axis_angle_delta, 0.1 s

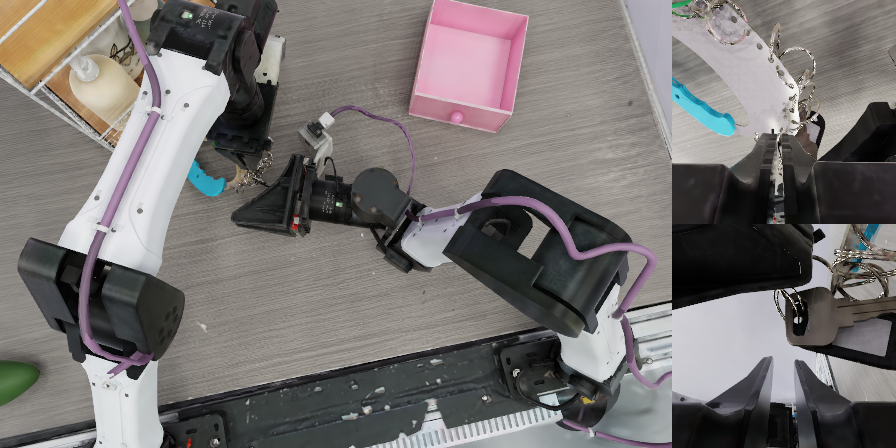R 293 112 102, 35 94 -3, -3 -2 -100, 17. L 372 90 103, 0 -3 -100, -37 -93 3, 2. Camera 149 21 745, 16 -4 -99, -21 -98 1

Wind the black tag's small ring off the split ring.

right position: 2.0 -0.7 -0.2; rotation: -0.12 0.03 -0.99 4.3; gripper: 1.8
left position: -1.9 2.0 0.1; rotation: 0.62 0.73 -0.27 7.3; gripper: 0.0
